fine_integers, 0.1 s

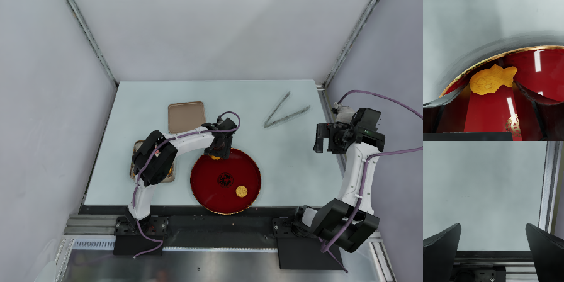R 254 -399 201, 56 0 -83, 1 -100 0, 85. L 307 8 26, 34 -7 -94, -21 -98 0, 56. Camera -169 6 959, 51 3 -86, 2 -100 -2
25400,-39919,20123,-29984,-94,-9269,8500,30683,776,2632,30411,-3223,5430,5592

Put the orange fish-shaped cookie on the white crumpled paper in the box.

25379,-39891,20096,-29974,-91,-9246,8500,30748,1028,4663,30371,-3308,5349,4468
